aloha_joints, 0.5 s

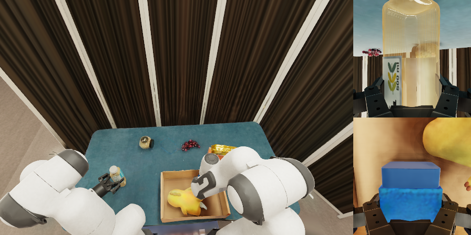R joints 16 0 3 -170 1 169 150, 302 -149 43, -1 0 -100, -6 100 0, 61. L joints 46 14 13 -159 -84 103 -53, 327 380 104, 78 -56 -28, 58 82 -1, 57. Camera -75 12 1107, 66 1 -75, 0 -100 -1
[0.810, 0.248, 0.226, -2.773, -1.460, 1.793, -0.918, 0.68, 0.279, -0.008, 0.044, -2.962, 0.009, 2.949, 2.614, 0.72]

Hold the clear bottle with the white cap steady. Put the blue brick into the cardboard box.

[0.820, 0.286, 0.226, -2.769, -1.484, 1.761, -0.881, 0.19, 0.279, -0.008, 0.044, -2.963, 0.009, 2.950, 2.614, 0.24]
